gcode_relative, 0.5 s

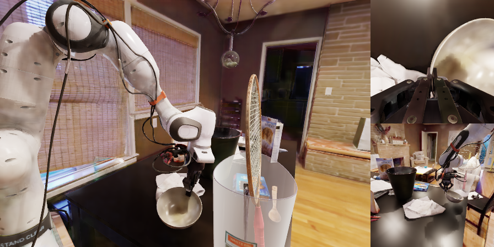R 482 -154 111, -11 13 -99, -95 -29 6, 4. Camera -6 -596 531, 71 68 -20, 70 -72 2

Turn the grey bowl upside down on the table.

G91 G1 X-16.8 Y-5.9 Z24.4 A12.1 B-16.8 C-2.3 S0.2
